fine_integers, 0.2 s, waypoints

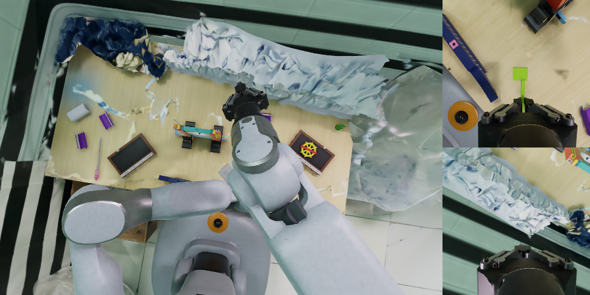R 661 4 464, 69 16 -71, -42 89 -21, 0. L 397 -46 85, 0 4 -100, 75 -66 -2, 6. Camera 473 15 987, 6 2 -100, 15 -99 -1
66094,375,46425,-6084,22750,-339,0,39657,-4638,8453,-28323,-12833,-224,588

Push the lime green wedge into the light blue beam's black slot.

66102,365,46438,-6054,22715,-359,0,39862,-5153,12234,-28571,-12804,-310,0
